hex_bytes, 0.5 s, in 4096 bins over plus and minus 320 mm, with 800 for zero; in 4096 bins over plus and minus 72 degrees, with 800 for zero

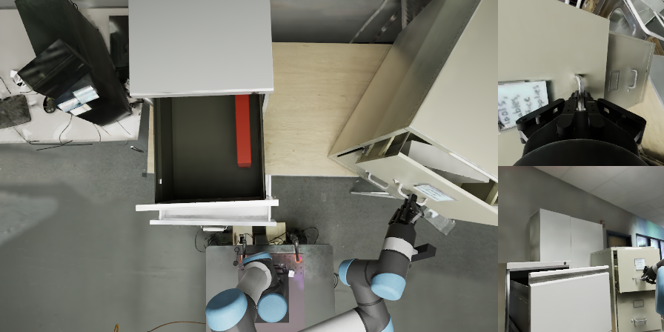R 490 965 -45, 46 44 77, -23 90 -38, 11. Camera 1502, 0 100 6, 100 0 0

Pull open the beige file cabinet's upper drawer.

8019016027647FE803FD6
